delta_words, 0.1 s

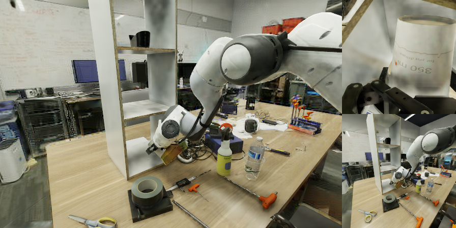R -76 437 832, -20 60 77, -76 40 -51, 80. Camera 551, 0 29 96, 100 1 0

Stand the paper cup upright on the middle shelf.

R right 22 up 48 near 61 tipnear 1 cw 3 tipleft 7 open 1
